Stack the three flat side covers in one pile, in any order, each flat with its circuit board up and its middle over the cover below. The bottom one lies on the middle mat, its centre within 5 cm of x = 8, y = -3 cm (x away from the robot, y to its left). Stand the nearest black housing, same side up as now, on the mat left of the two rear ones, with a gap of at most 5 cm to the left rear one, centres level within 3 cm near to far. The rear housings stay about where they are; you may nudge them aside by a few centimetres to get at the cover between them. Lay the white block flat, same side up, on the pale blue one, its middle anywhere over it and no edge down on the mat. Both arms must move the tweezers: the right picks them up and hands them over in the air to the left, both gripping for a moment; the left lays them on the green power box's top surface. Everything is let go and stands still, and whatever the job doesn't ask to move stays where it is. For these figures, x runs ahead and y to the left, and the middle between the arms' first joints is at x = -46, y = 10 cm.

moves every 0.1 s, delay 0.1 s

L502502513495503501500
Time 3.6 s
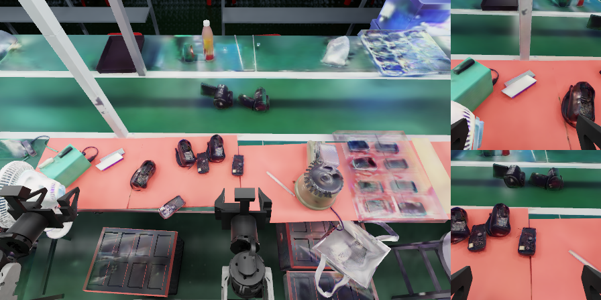C557 R509639310502536593600499499089e500629151 L387640312504537593600497497090e389630157

R502501500 L505506525490506503500
L505502538490508504494
L504498541491508504494
L503502539490507504493
L503506538490507504500
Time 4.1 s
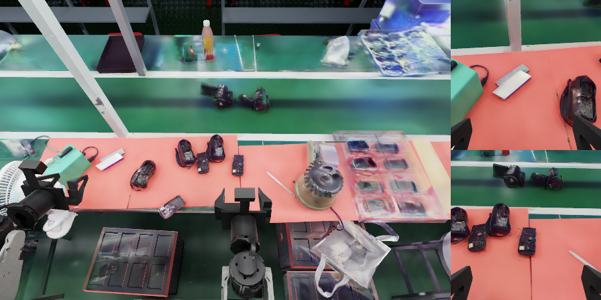C557 R509639310502536593600499499089e500629151 L390643327511554583599500487082e382635175

L502510537490508504494
L499514536490508504500
L496519533489507505495
L495522530489507505500
L492527527487508505495e397466557
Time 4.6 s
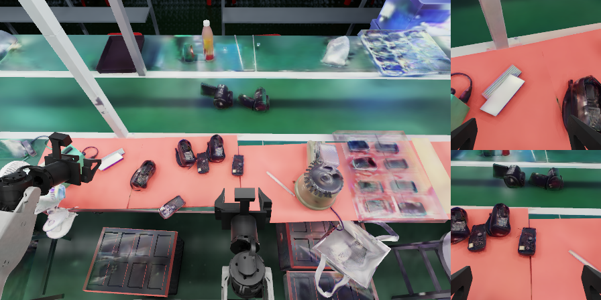C557 R509639310502536593600499499089e500629151 L394649342519566572597500475073e368635198

L487534528485509507500e398458565
L482545530482509508494e406453572
L477549533481510509500e416449578
L471549533480510510495e425446579
L466549531480509510500e436444578
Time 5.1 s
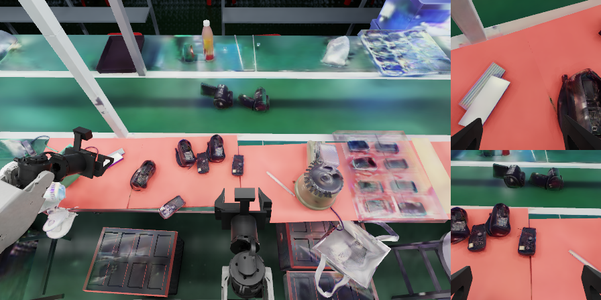C557 R509639310502536593600499499089e500629151 L398661349525577559593498463065e346627216

L465544528481510510495e445444575
L466541525482511511500e454445572
L466536523484512511500e460445568
L466531521485514512500e466446565
L466526519486515512500e471447561
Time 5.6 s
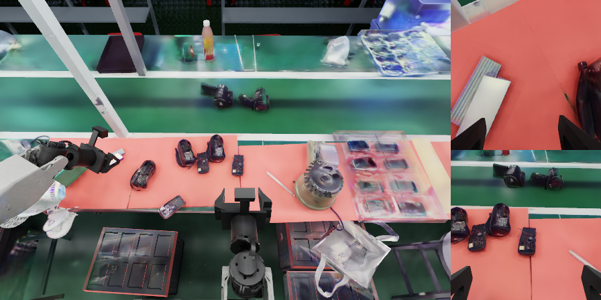C557 R509639310502536593600499499089e500629151 L397674354525588540586498449060e334613236

L467521518487516512500e476448559
L468517516488517512500e481449556
L470513516489517512500e485451554
L472508514492513510500e488458543
L474506514492514510500e492460541
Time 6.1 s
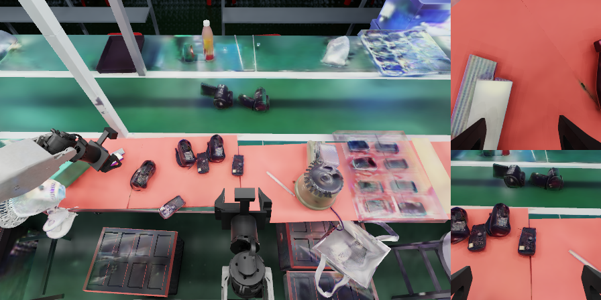C557 R509639310502536593600499499089e500629151 L395680356523594526577498436060e331603250

L476504513492514510500e496463540
L479503514493514509500e501465538
L483502513493515508500e505469536
L487499512496510506500e504478525
L491495511499504504500e503488514
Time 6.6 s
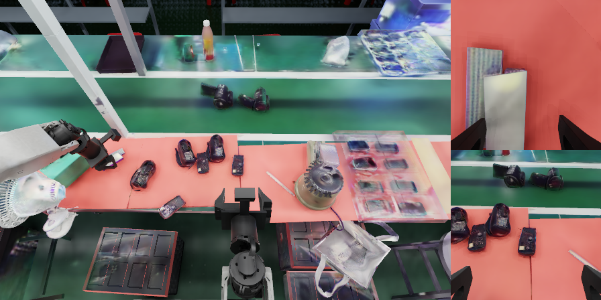C557 R509639310502536593600499499089e500629151 L388684358516598512563499423060e330592262

L498495507
hold
L497503497
L496503497
L496503497
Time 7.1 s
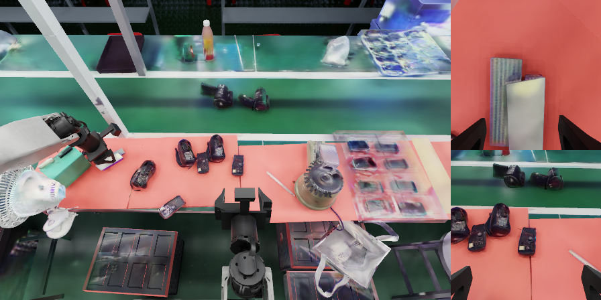C557 R509639310502536593600499499089e500629151 L389681362516598513563500422060e331589265

L496502498
L497501499
L498502499
L499501499
L499503498
L499506496
L499506496
L499506497
L499506499500499500500
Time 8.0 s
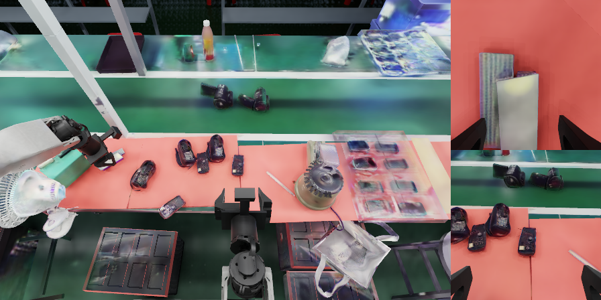C557 R509639310502536593600499499089e500629151 L389684360516598512563499422060e331590265

L499505500e498495503
L499506499e498494504
L499505500
L500500500
L500500500
